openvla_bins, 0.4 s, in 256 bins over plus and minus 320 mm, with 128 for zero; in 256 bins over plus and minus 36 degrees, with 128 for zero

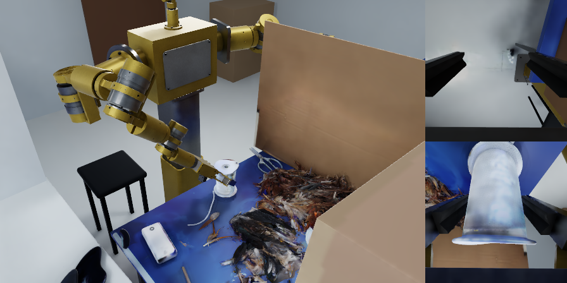R 55 144 1359, 55 32 77, -64 -44 63, 78. L 481 -91 1591, 2 82 58, -74 40 -55, 91. Camera 966, 0 -83 -56

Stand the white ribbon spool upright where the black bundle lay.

127 133 132 128 128 129 154 128 128 128 128 128 128 255
